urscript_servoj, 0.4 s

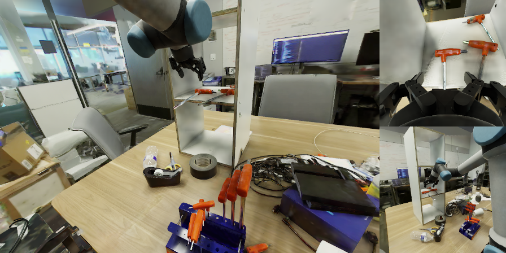R joints -187 -77 101 -148 -78 -3, 693 97 410, 57 14 -81, 4 -99 -14, 85. Camera 123 -280 496, 74 53 -42, 55 -83 -8
servoj([-3.2692, -1.3365, 1.7590, -2.5882, -1.3621, -0.0577])
rq_move(1)

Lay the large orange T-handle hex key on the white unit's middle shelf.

halt
